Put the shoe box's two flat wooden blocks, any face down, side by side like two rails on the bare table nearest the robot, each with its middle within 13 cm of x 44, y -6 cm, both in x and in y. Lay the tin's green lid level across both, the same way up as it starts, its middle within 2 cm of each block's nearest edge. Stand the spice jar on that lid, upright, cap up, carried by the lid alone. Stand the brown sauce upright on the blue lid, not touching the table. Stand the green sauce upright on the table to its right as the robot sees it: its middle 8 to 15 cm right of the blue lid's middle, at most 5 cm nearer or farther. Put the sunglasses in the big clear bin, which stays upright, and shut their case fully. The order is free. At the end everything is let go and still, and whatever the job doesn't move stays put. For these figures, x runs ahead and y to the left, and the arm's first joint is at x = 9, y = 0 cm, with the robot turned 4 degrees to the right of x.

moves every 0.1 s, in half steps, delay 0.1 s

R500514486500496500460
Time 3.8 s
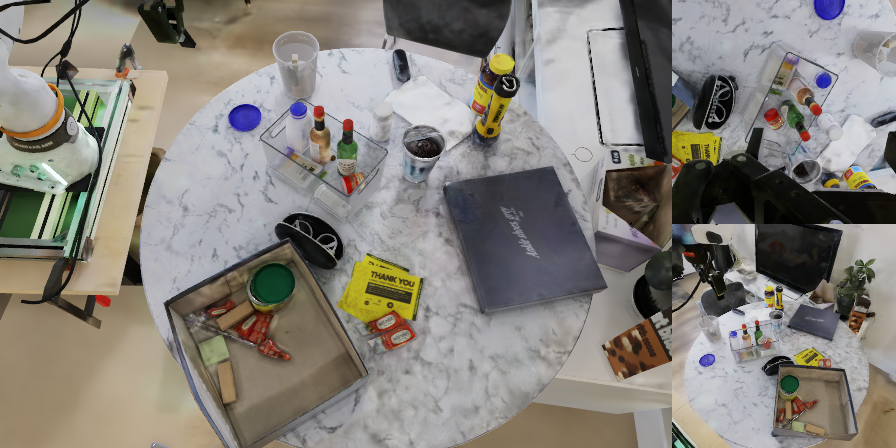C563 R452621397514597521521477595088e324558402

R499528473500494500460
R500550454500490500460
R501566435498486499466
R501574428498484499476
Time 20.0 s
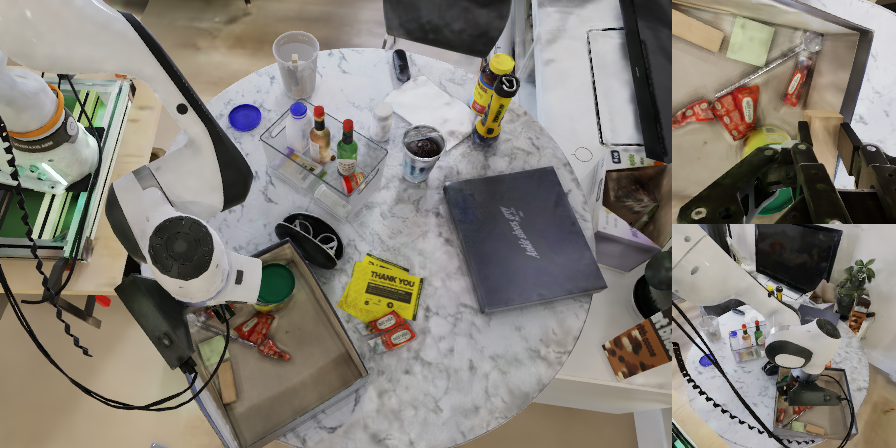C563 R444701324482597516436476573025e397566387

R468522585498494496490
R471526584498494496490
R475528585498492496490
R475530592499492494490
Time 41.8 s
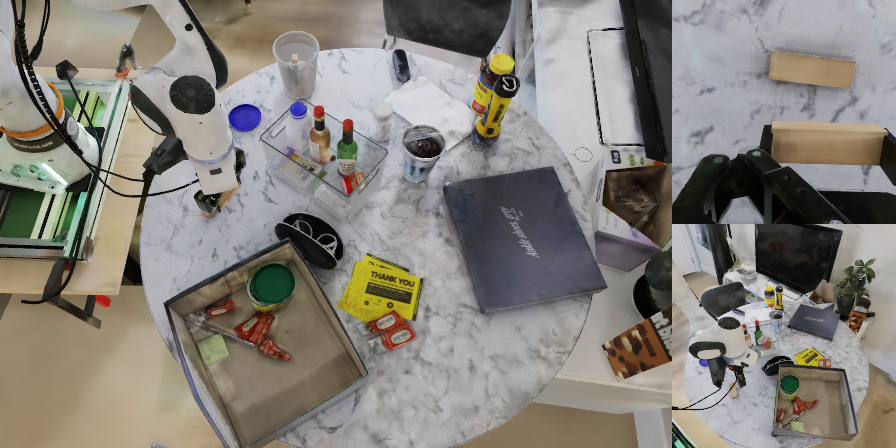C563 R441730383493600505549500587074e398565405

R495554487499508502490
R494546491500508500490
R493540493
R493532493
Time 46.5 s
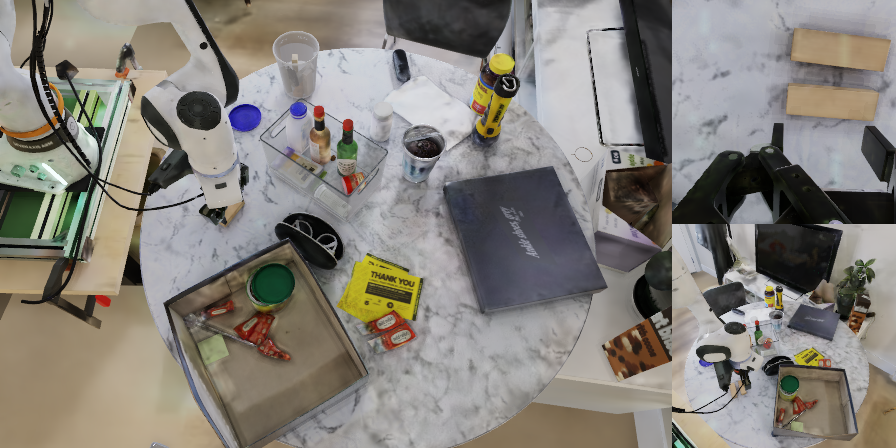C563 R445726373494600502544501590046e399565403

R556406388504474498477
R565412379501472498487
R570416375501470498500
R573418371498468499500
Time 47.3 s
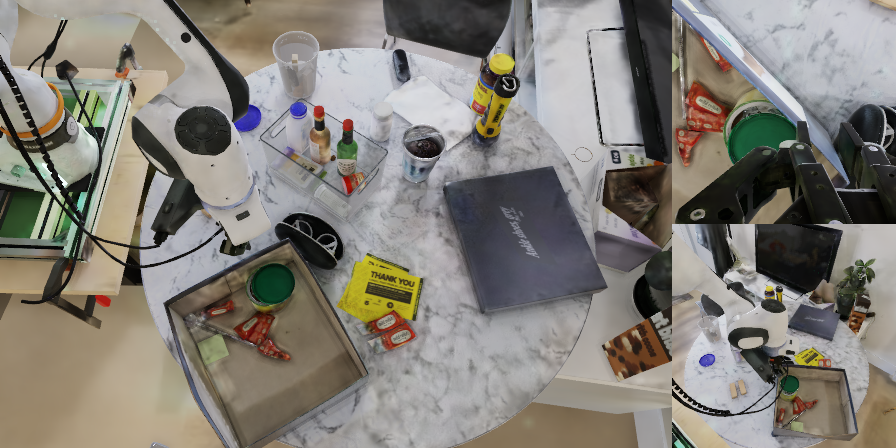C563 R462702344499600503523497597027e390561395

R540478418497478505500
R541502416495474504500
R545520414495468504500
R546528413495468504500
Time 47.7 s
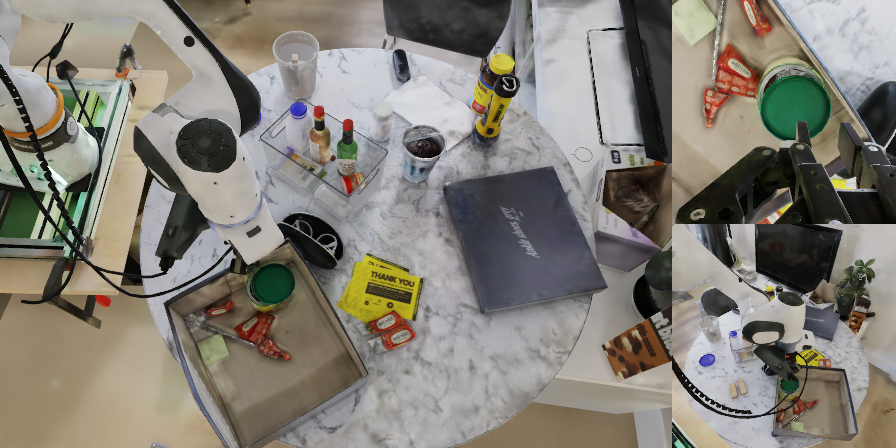C563 R466697333500600501513499599027e393562393

R545556422498468503500
R544578433499468502500
R536578452502472501500
R532582461500476500500
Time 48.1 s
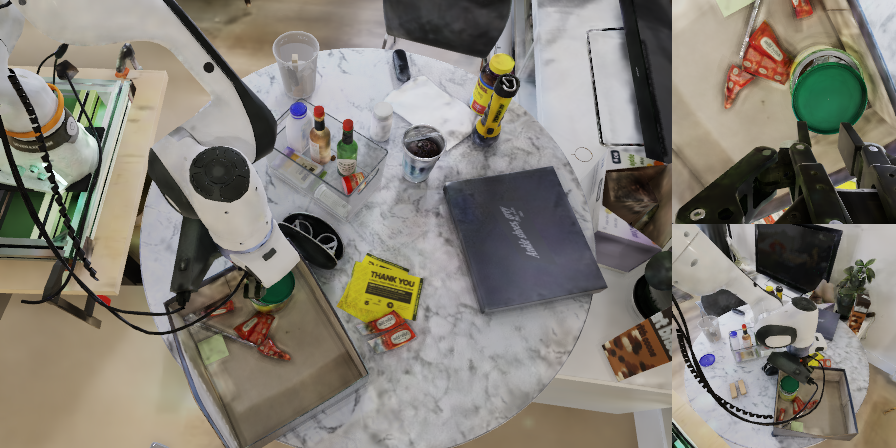C563 R470703325499600501499499600027e400567390

R529578469498480499500
R525572474498482499500
R523566477500484497500
R522552479500488497500
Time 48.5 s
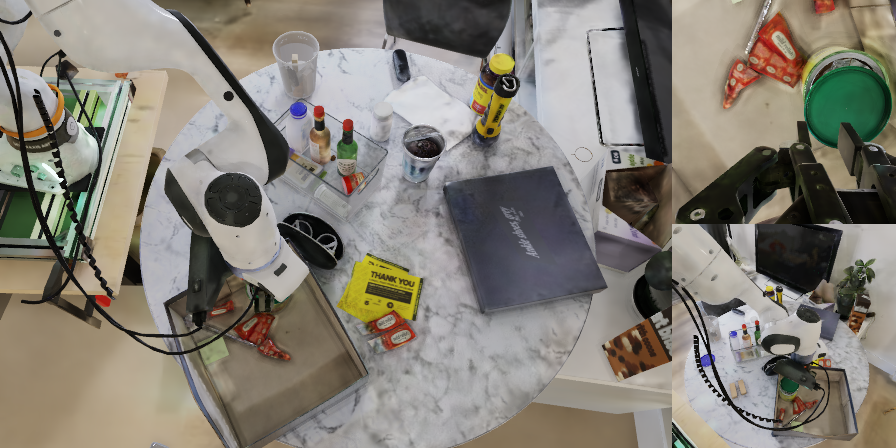C563 R471711323498600500492499600027e406572387

R521546480500490497500
R520540482500490497500
R519538487500492497500
R517538485500492497500
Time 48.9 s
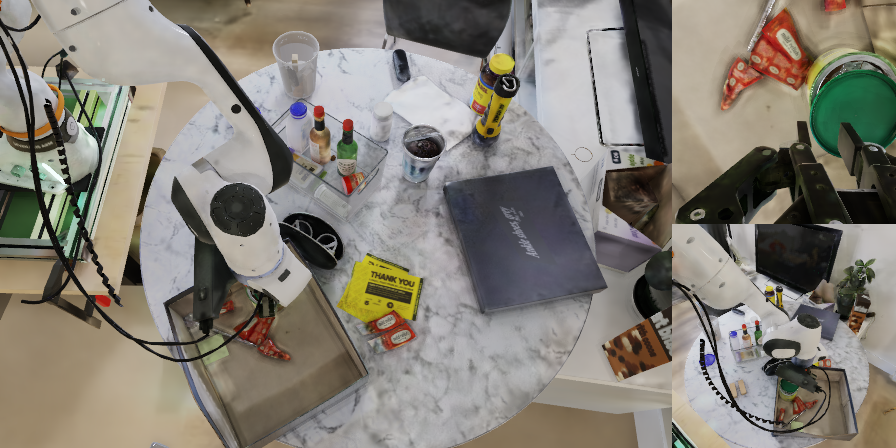C563 R471715322498600500489499599027e408575386

R517540485500492497500
R517540485500492497500
R517534485500492497500
R516530487500494497500
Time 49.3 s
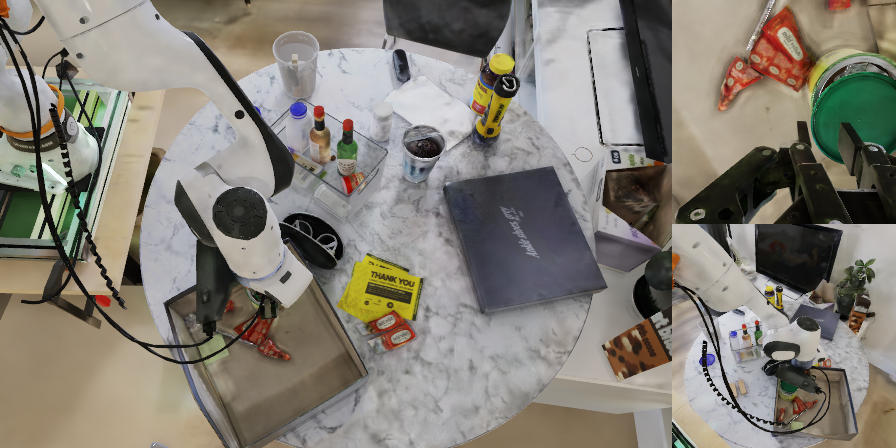C563 R471718322498600500487500599027e409576385

R516524487500494497500
R516520487
R516518487
R516518487
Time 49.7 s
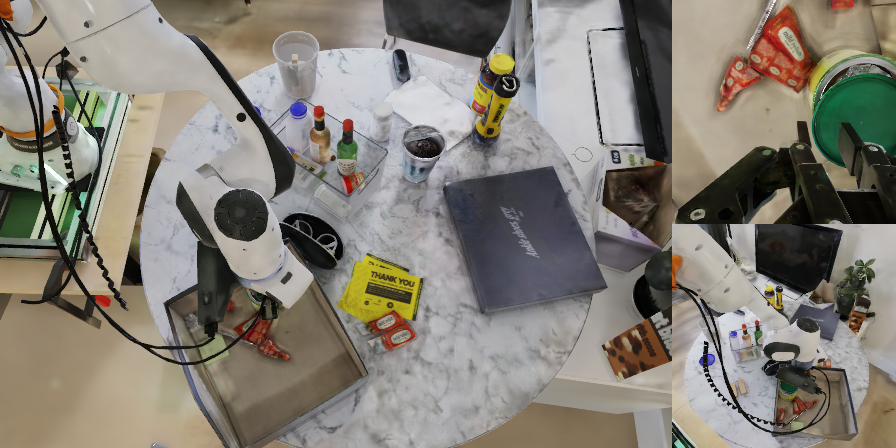C563 R472719322499600500486500599027e410577385

R514518488
R508516491
R505510493
R503504500
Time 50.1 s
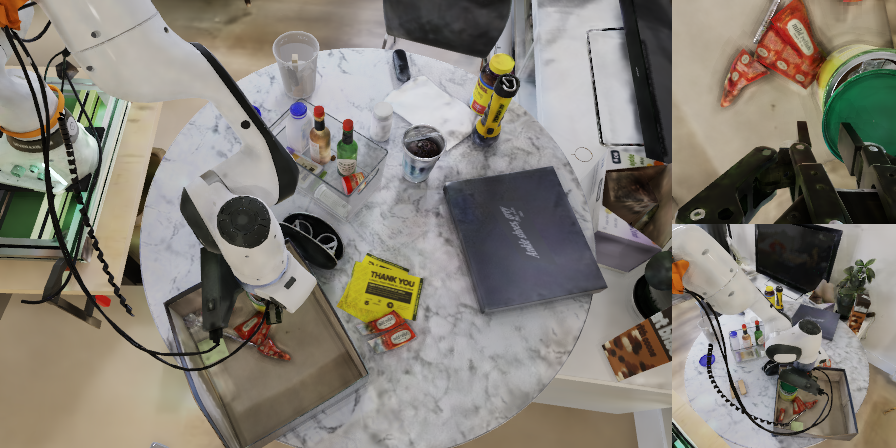C563 R473721321499600500485500599027e411578384

R502498501
R500494503
R499494502
R498494503
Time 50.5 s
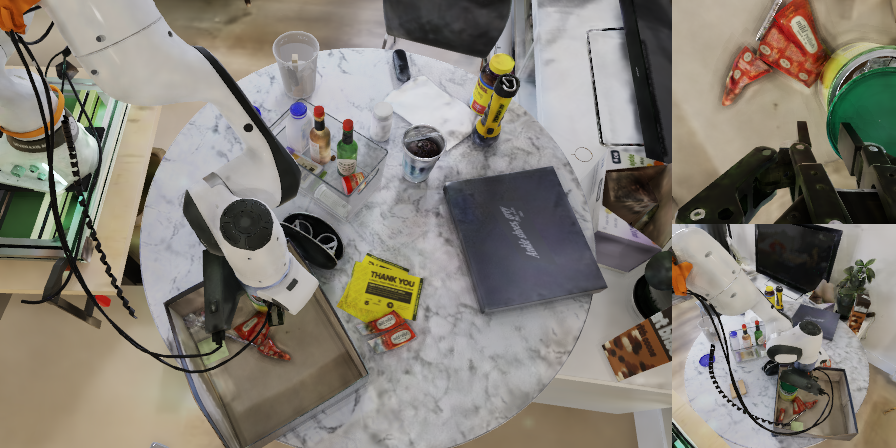C563 R474722320500600500484500599027e412579383

R496494502
R496494502
R496494502
R496494502
R496496502
R495496504
R495498504
R495498504
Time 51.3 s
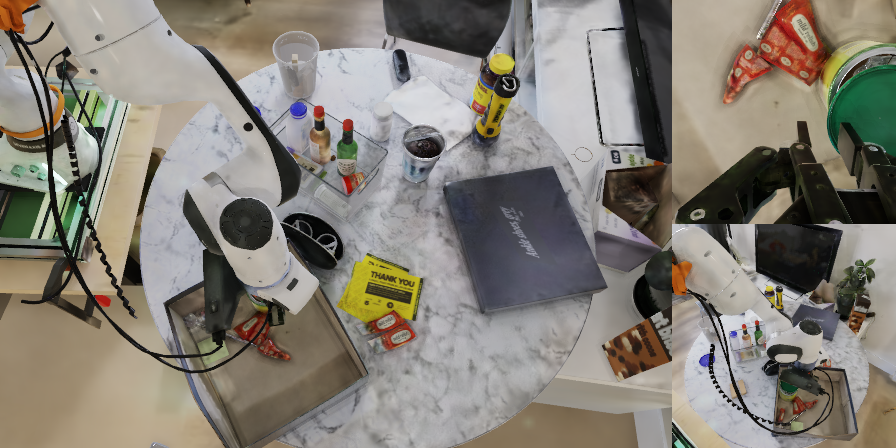C563 R474721320500600500484500599027e412579383

R493500503
R495500504
R496500502
hold
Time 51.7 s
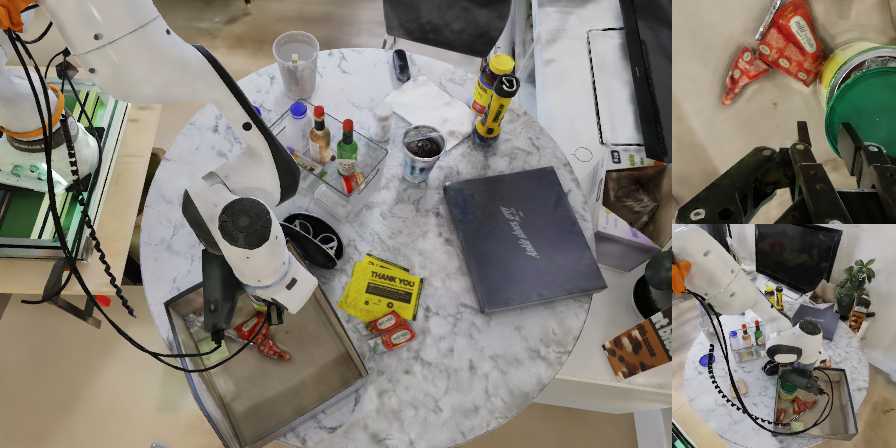C563 R473721321500600500485500599027e412579384

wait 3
R498504503
R497508505
R497514505
R499520504
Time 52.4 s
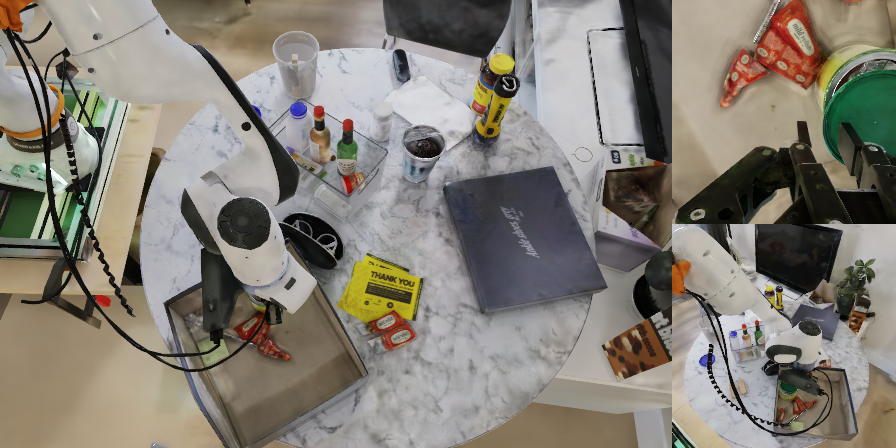C563 R472721321499600500485500599027e411579384

R500524503
R503530502
R504530501
R507532497
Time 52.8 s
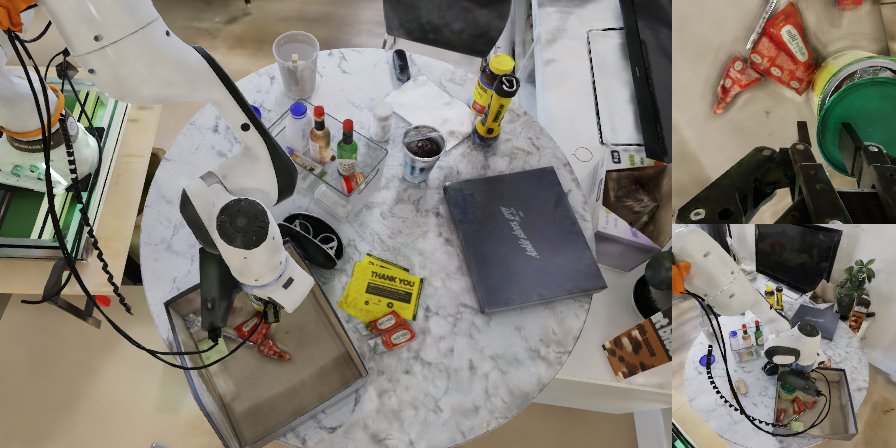C563 R471723322499600501485499599027e412579384

R506528495
R506524495
R507520493498500496486
R507518493498500496486
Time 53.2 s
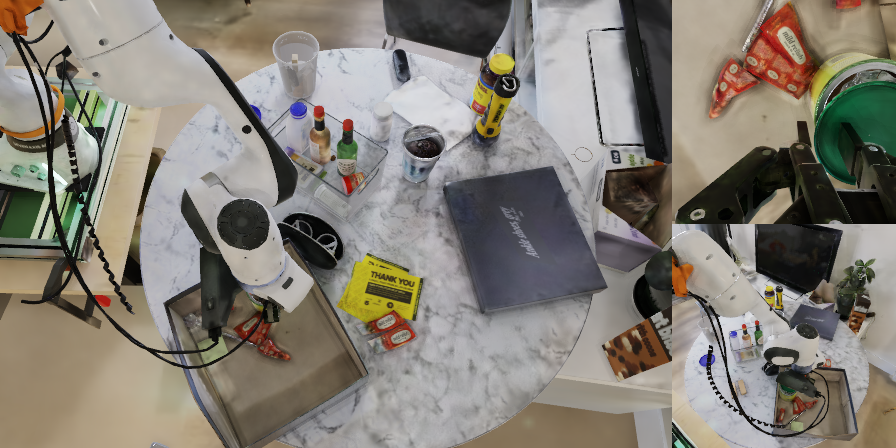C563 R471724323499600501486499599025e412579383

R507516493498500496475
R507514493500498497485
R506514495498498499487
R505512496
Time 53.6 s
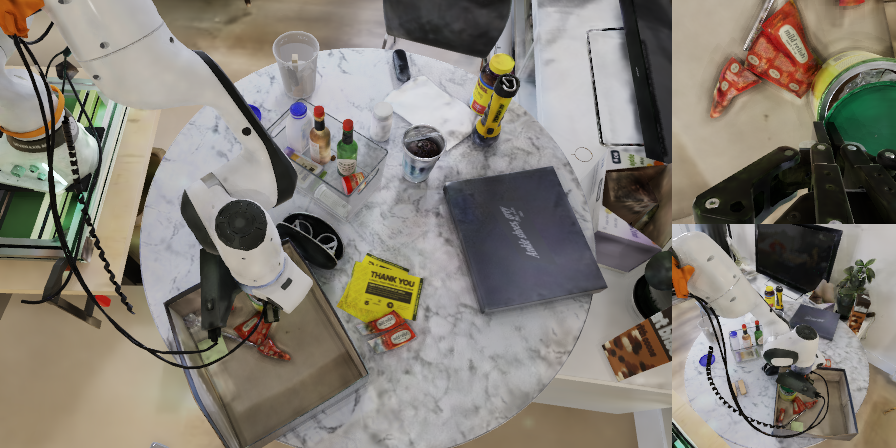C563 R471725322500600500486500599003e412580383

R504512498
R504510498
R504498498
R504484498
R504468498
R504450498
R503426500
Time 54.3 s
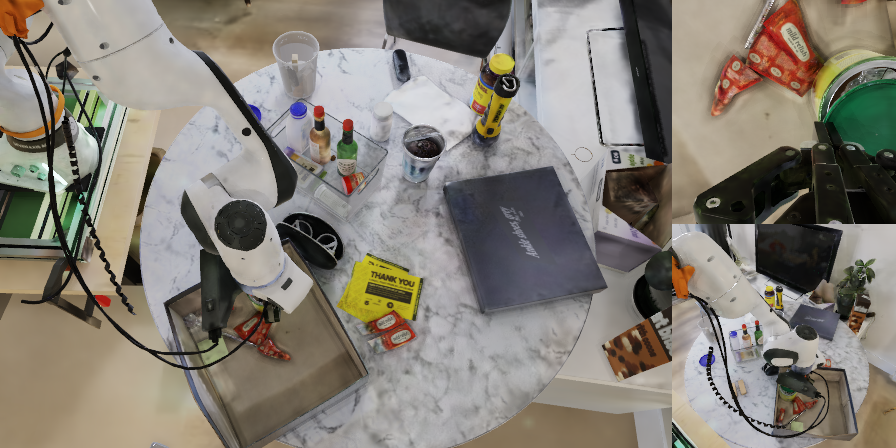C563 R472724322501600500485500599003e412579383

R498404499
R493402503
R490406508
R485432511501504506497
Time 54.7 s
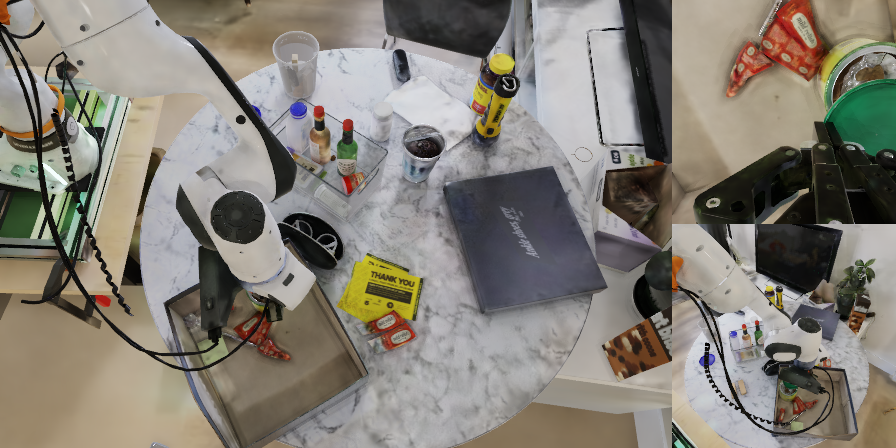C563 R474714320503600500484501599003e408575384

R481454513501504506497
R478472514501504506497
R476482513500504507497
R479482512500504507497
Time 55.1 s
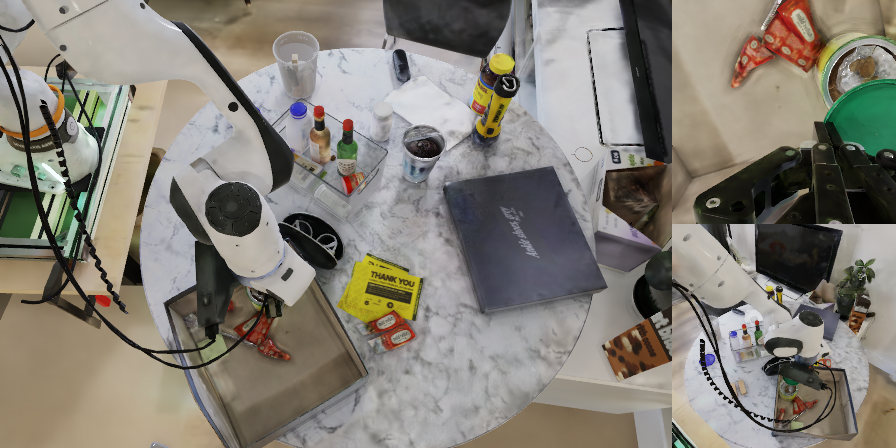C563 R474711321503600500484500599003e406573385

R482480509500504507497
R486480510
R490482508
R494488505
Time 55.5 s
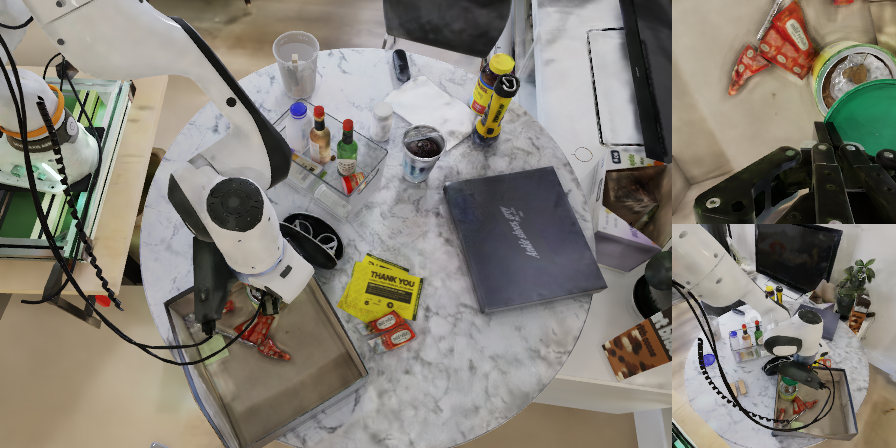C563 R472710322500600500485500599003e405572386

R496496502
hold
R501504498
R502504497
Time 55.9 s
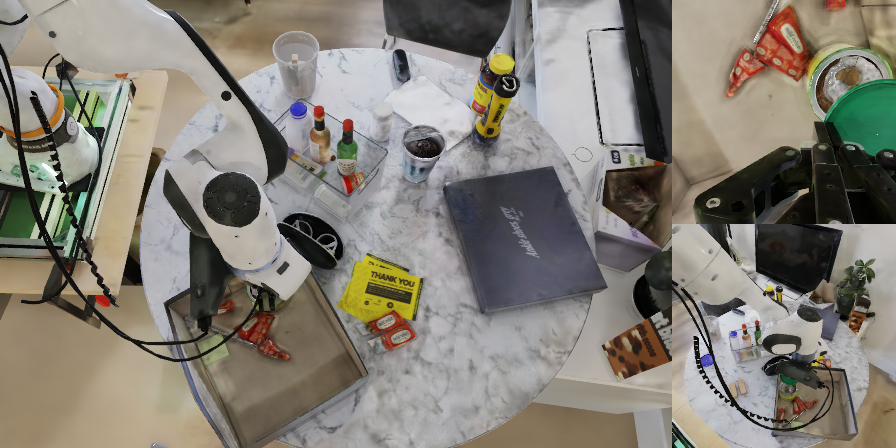C563 R472708322500600500486500599003e404571386

R503504495
R505504496
R505504496
R505504496
R505504496
R505504496
R505504496
R505504496
R505504496
R505502496
R504502498
hold
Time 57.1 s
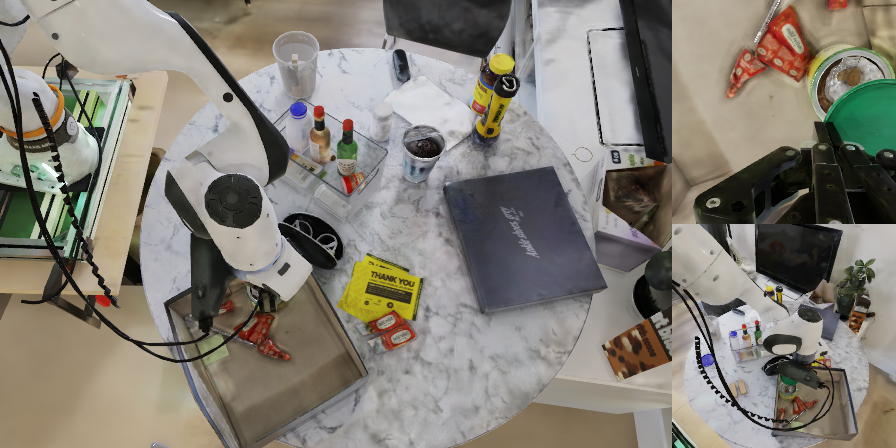C563 R472709322499600500485500599003e405571386

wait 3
R498476503501504498497
R497452505501508498497
R479440527501516498497
R459432549501522498497
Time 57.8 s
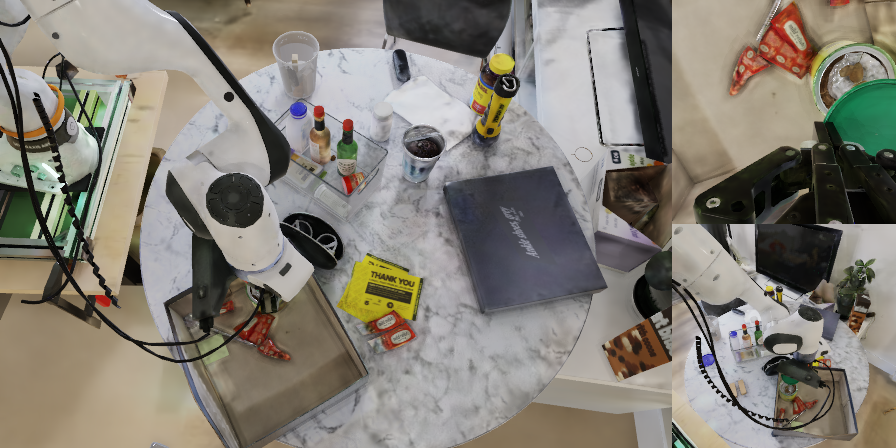C563 R473707321500600499488501599003e403570387

R448438564503524500497
R434468581503522500497
R426494590504520501497
R422516592503518500497
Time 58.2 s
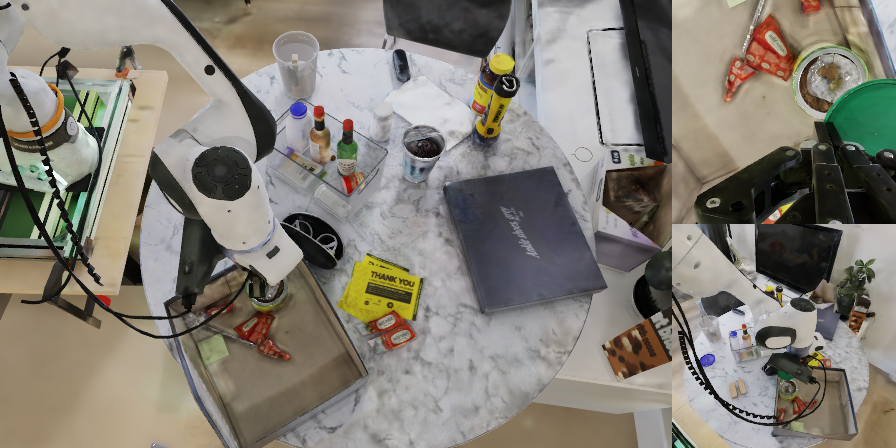C563 R468701329500600500499500600003e397565390

R436518570501514498497
R438522569500514497497
R438522569500514497497
R433526575500516497497
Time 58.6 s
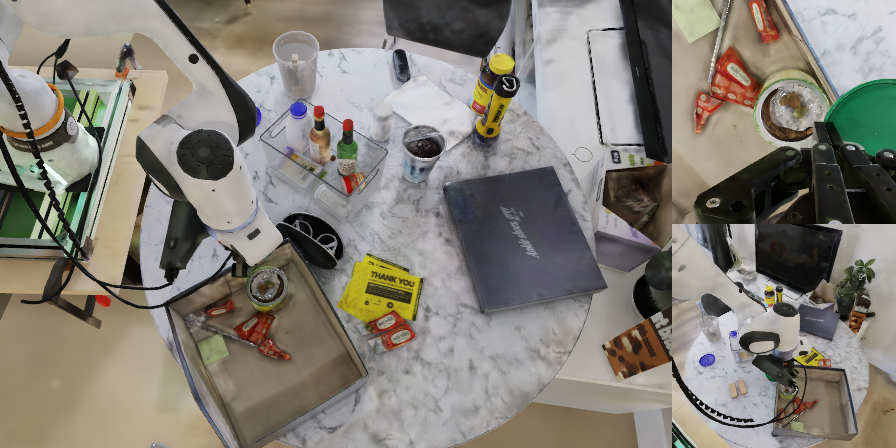C563 R461706338499600500506500600003e393563392

R445516562500512497497
R443516565500512497497
R443518568500514497497
R436524578500516497497
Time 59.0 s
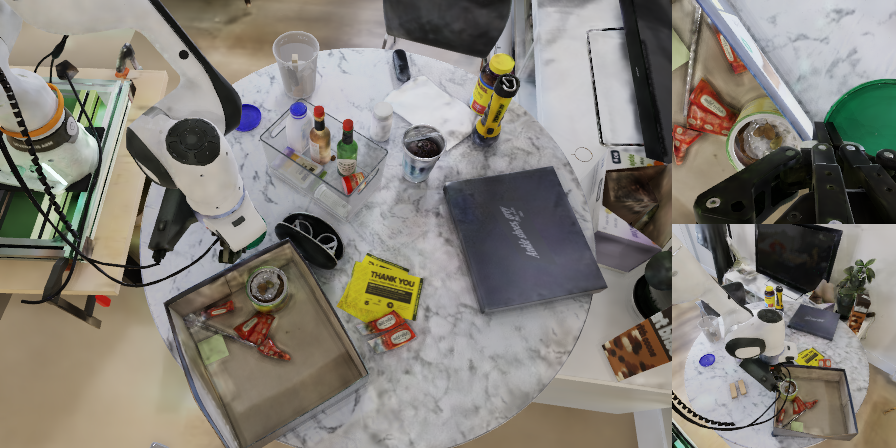C563 R453712347498600500513500599003e391561394

R448516564501512496497
R446518567501512496497
R445520572501514496497
R440526580501516496497
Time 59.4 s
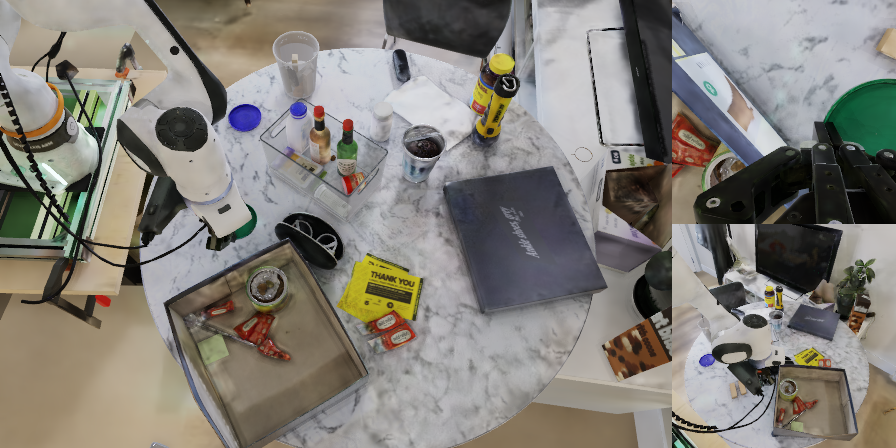C563 R447716354498600499518501598003e390561396

R450518568502514494497
R449520569502514494497
R448520571502516494497
R441526578501518496497
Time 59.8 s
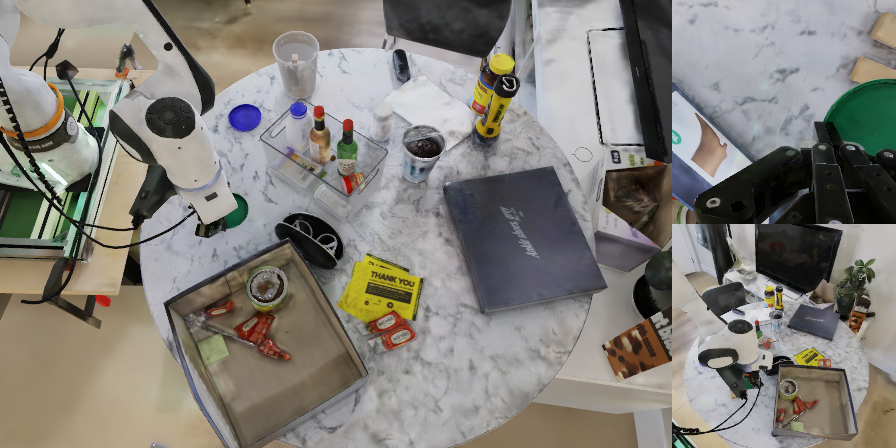C563 R441720363498600499523501597003e390560397

R451518563501514496497
R455526554500514497497
R460532540500516497497
R462538530500514497497
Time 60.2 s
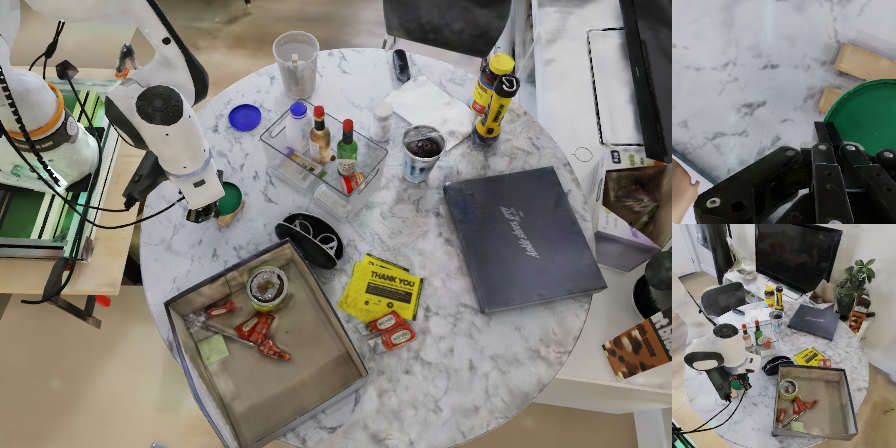C563 R435725374500600500532499595003e392561398

R466544513498510499497
R474544499499506502497
R480540491499506502497
R489534488
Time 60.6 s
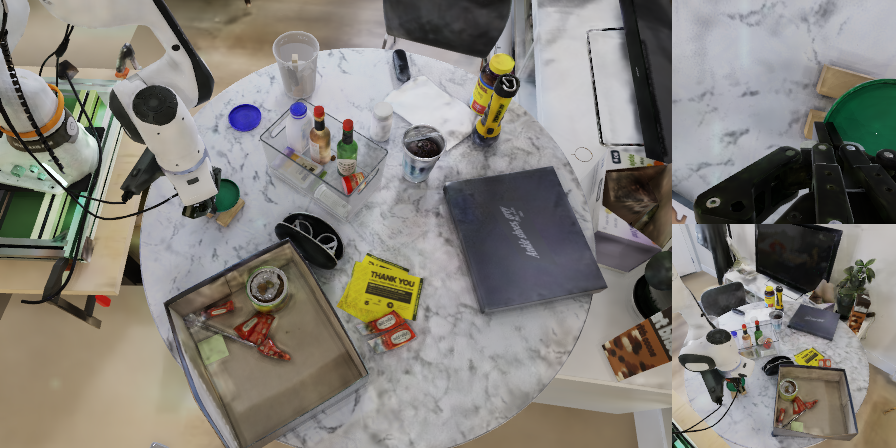C563 R432730376500600501536499593003e397564397

R494528488
R494524491
R494522491
R493522493
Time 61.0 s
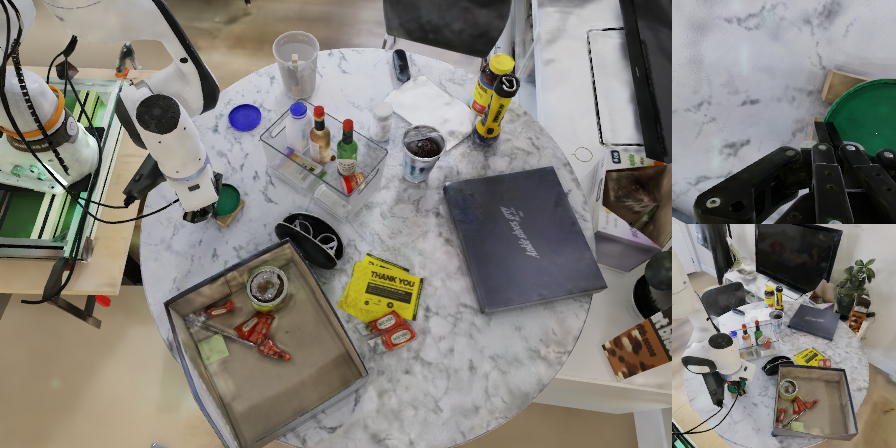C563 R433734376500600501537499593003e401567393

R493520493
R491516492
R491510492
R491504492
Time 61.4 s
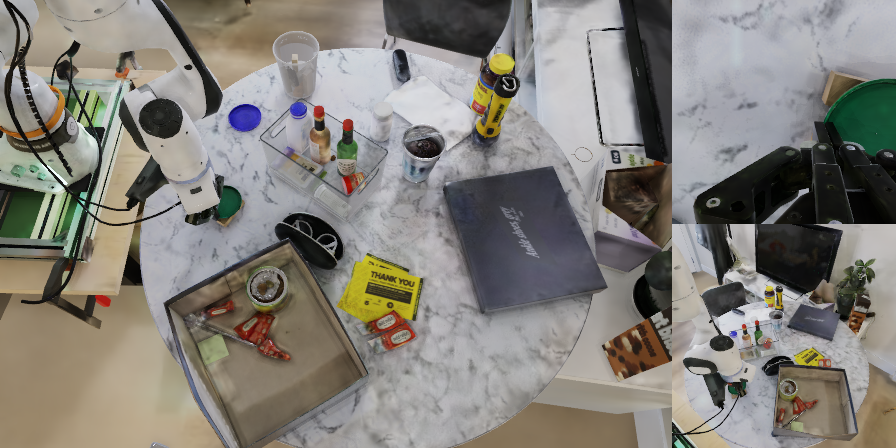C563 R433736376500600501537499593003e403569391

R491502492
R491500492
R491500492
R490500493
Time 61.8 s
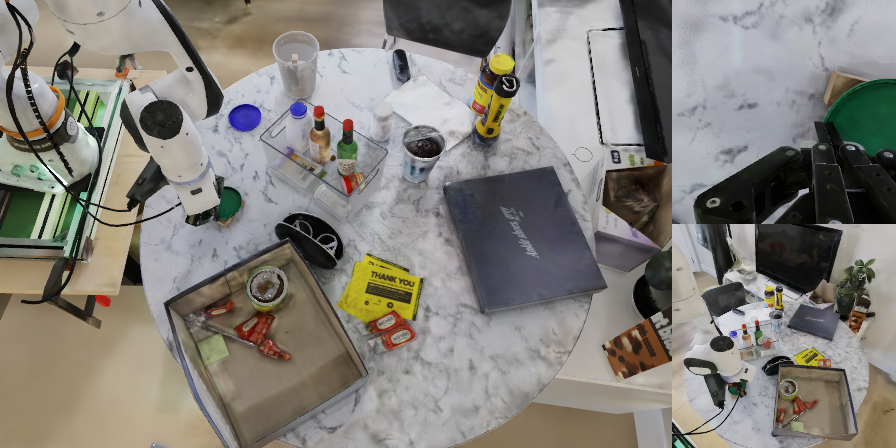C563 R433736375500600501537499593003e403569391

R493500495
R494500498
hold
hold
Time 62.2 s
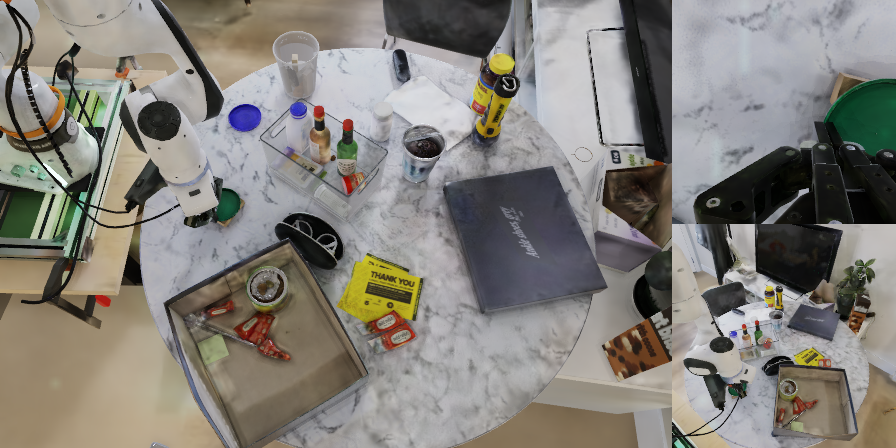C563 R432736375500600500536500593003e403569390

hold
hold
hold
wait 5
R502498501500500500514
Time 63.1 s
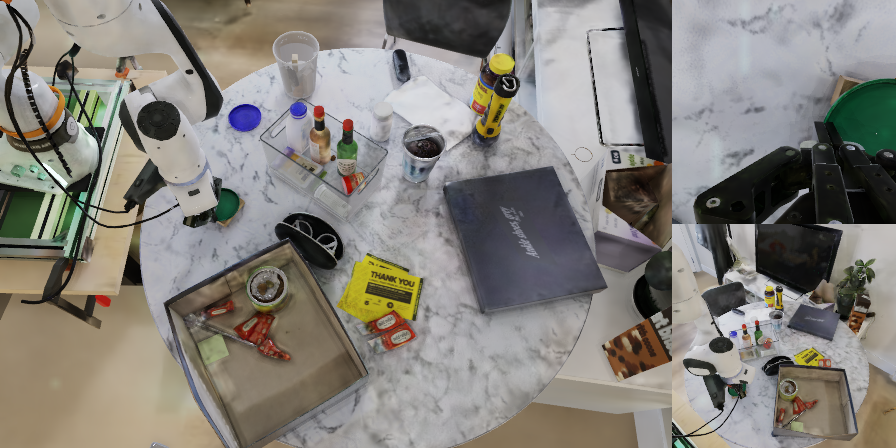C563 R431736375500600500536500593003e403570390

R502496501500500500514
R502498501500500500513
hold
R502476501
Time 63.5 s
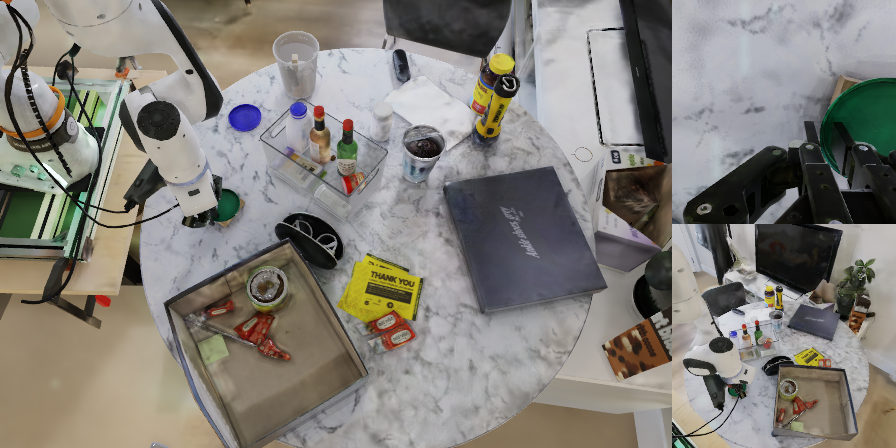C563 R431736375500600500536500593017e403569391

R502456501
R514424512500502500538
R527396528503504500538
R558384560503506500535
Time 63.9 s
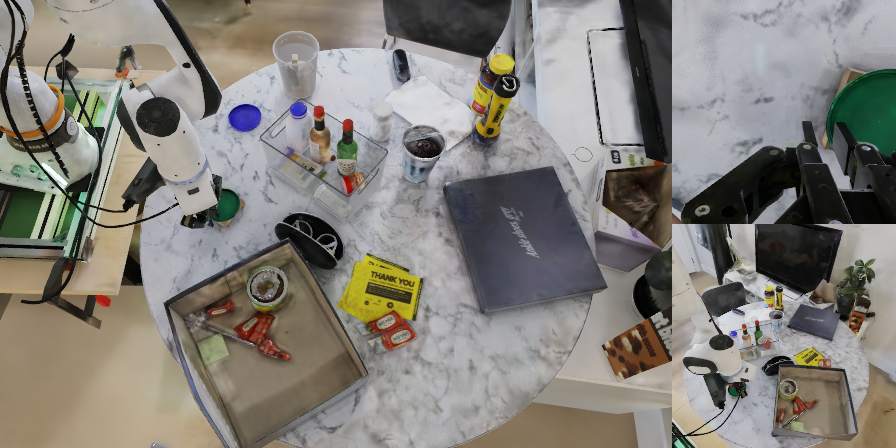C563 R433731372500600498536502593029e398565397

R579382586506506499526e369434538
R592388603506508499516
R596396603504508501507
R600404591503510502500
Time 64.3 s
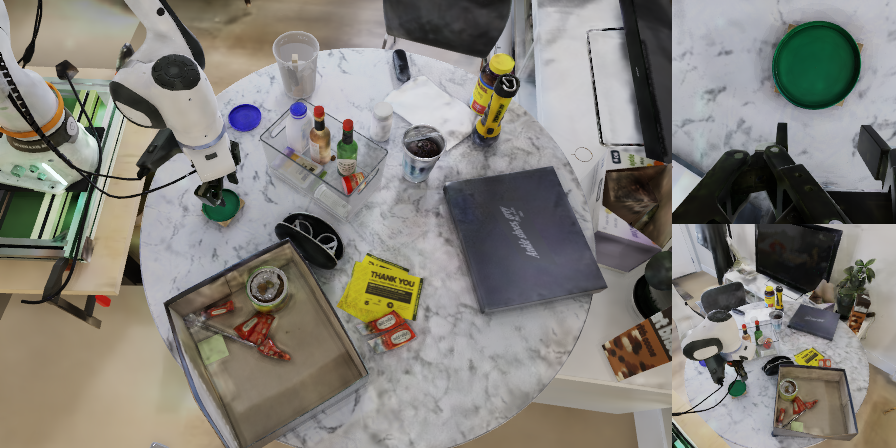C563 R449713388502600500537500593055e383557403

R606408576500510503500
R610410567499510504500
R612412563498508503500
R614414564497508505500
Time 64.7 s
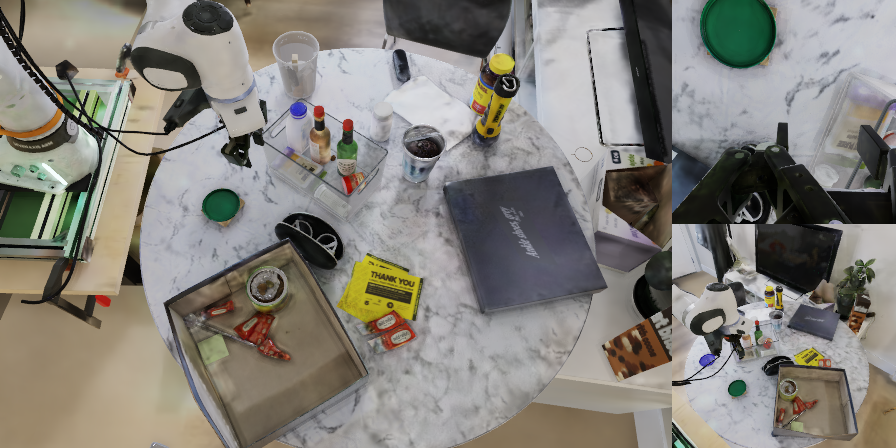C563 R462701399502600502539497592055e378555403

R614414567494506505500
R616416568494506505500
R619420568494506505500
R607454557491508506500
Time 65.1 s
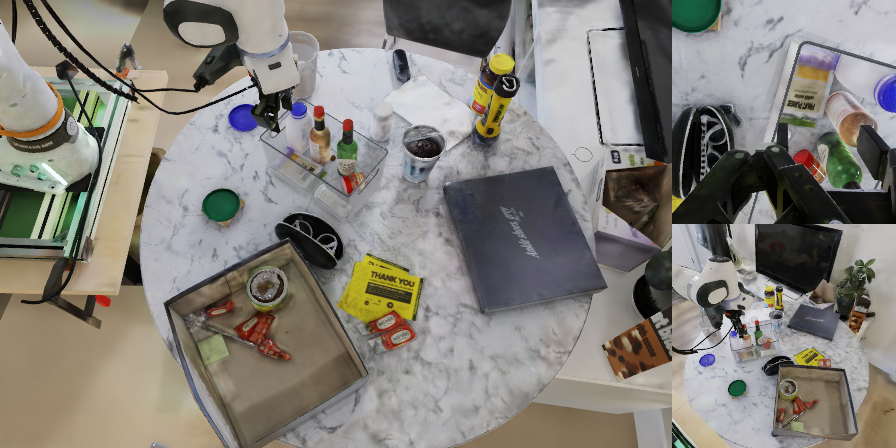C563 R478687411503600503540496591055e379556405

R591486544493508507500
R572512533493508507500
R559524524493508507500
R546524515493506507500
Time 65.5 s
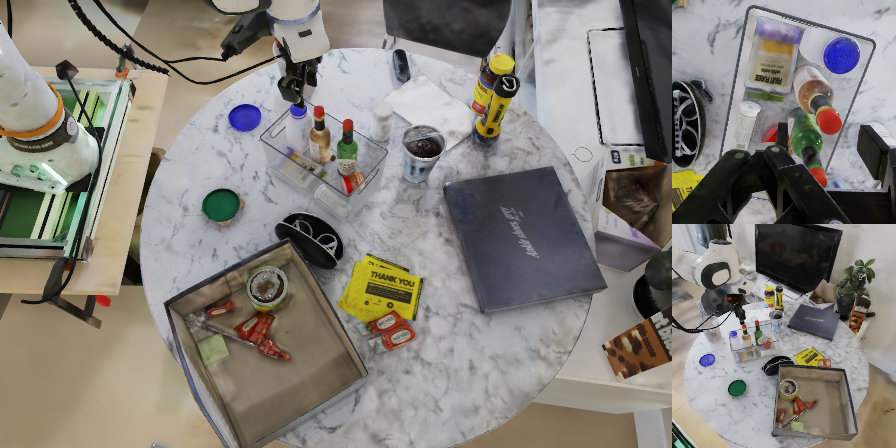C563 R489684418503600502542497591055e384558410

R533526508494506505500
R522526503497506505500
R516526501497506505500
R513526499497506505500
